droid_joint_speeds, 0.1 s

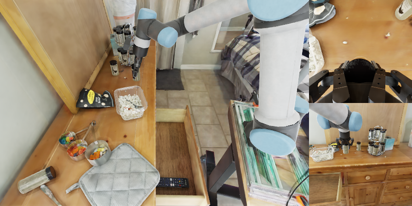R joints -209 -67 95 -129 -80 -41, 661 -160 99, 25 7 -97, 22 -97 -1, 41. Camera 391 513 539, 17 -71 -69, -97 -24 0

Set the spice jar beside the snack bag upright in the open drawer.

[0.00, 0.02, 0.00, -0.01, 0.00, 0.00, 0.99]
